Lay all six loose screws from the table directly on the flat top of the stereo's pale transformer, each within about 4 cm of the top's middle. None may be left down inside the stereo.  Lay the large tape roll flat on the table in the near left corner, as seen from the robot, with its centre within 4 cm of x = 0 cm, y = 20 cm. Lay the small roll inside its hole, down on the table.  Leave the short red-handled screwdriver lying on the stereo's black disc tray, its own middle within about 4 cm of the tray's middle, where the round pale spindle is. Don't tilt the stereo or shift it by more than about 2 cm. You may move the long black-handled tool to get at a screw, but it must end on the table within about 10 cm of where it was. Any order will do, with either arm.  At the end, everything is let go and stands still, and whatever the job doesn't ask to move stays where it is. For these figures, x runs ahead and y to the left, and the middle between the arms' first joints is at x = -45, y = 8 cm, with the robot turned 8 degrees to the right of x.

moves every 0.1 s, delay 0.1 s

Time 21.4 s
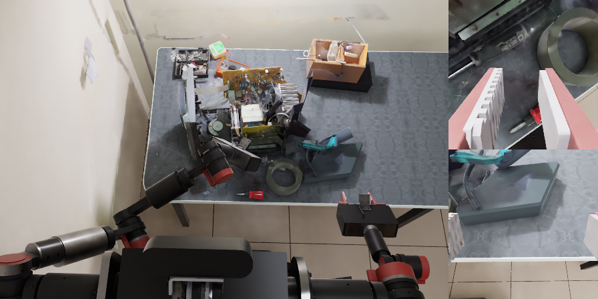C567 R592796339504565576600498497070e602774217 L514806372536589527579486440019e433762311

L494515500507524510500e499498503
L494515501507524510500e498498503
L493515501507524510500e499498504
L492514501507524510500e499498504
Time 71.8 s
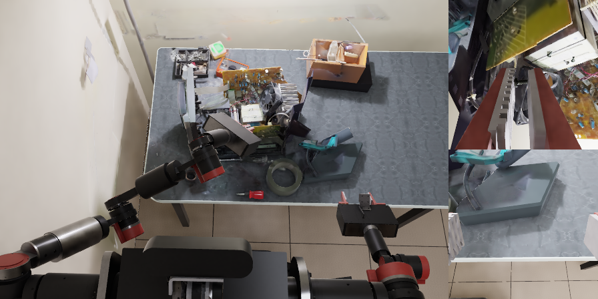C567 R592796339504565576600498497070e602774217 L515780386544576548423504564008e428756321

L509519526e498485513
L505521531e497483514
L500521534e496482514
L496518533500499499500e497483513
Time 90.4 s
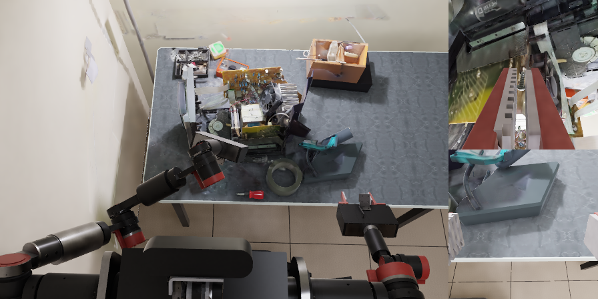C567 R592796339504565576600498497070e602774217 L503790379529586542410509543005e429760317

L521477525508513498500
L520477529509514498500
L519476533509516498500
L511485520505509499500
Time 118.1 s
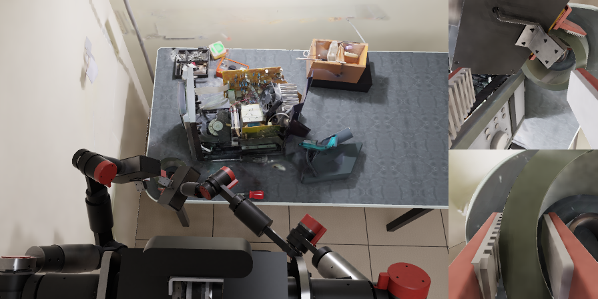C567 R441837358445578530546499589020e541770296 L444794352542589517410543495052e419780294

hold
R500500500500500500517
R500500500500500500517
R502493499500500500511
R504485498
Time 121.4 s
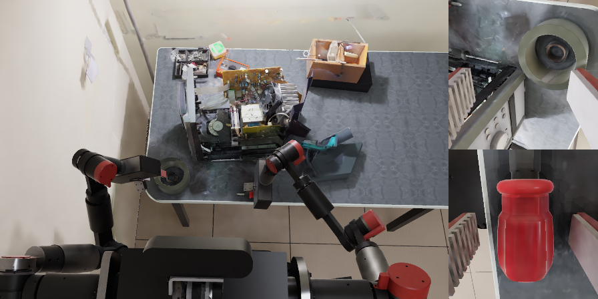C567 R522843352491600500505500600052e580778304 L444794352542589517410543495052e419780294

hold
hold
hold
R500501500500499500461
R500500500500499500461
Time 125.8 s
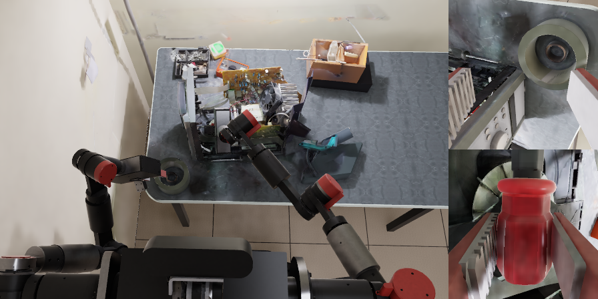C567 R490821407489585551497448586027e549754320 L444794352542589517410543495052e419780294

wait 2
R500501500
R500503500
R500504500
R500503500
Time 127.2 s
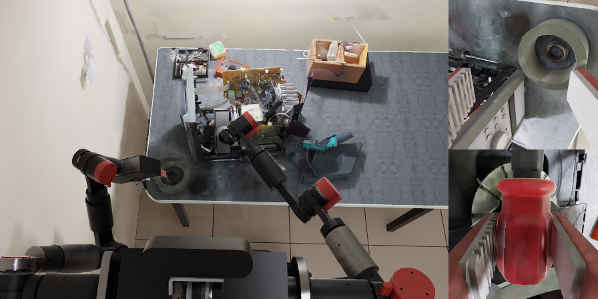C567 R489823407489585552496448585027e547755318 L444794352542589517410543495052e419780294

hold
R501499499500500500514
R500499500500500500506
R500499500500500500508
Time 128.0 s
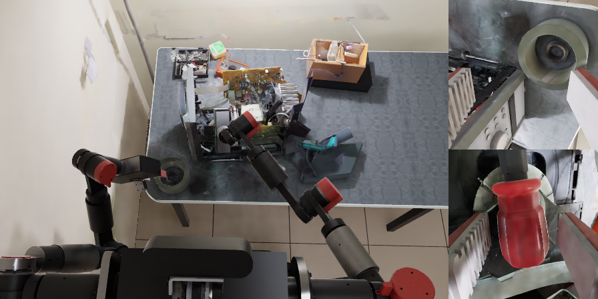C567 R490819405489585551496448585038e549757318 L444794352542589517410543495052e419780294

R503480488
R506476474
R509474461e510527479
R510475455e508526477
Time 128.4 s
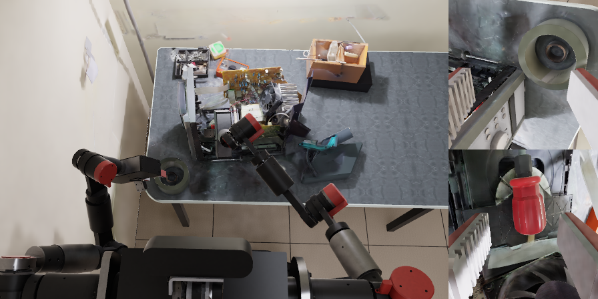C567 R492808393489585551496448585038e553764313 L444794352542589517410543495052e419780294

R509475455
R509475456
R509474457
R506485475
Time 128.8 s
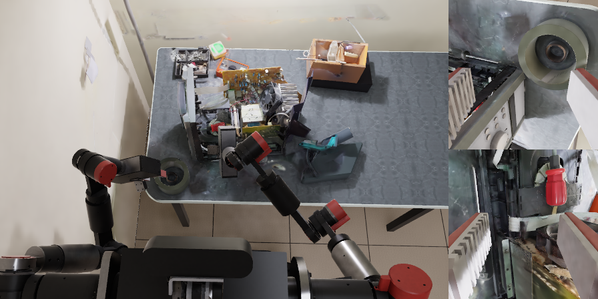C567 R495798376489585551497448585038e555770308 L444794352542589517410543495052e419780294

R502497493
hold
hold
hold
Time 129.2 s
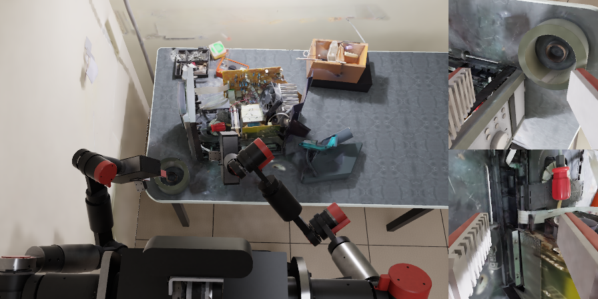C567 R495797375489585551497448585038e555771307 L444794352542589517410543495052e419780294

hold
hold
hold
hold
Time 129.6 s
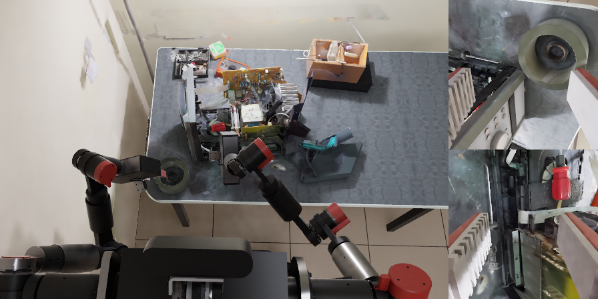C567 R495797375489585551497448585038e555771307 L444794352542589517410543495052e419780294

hold
hold
hold
hold
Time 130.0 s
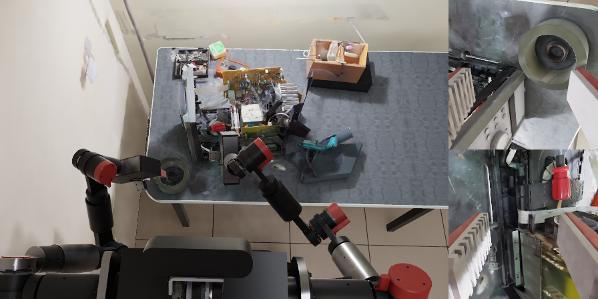C567 R495797375489585551497448585038e555771307 L444794352542589517410543495052e419780294

hold
hold
hold
hold
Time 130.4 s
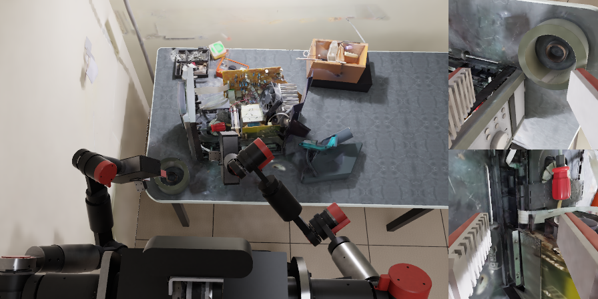C567 R495797375489585551497448585038e555771307 L444794352542589517410543495052e419780294

done
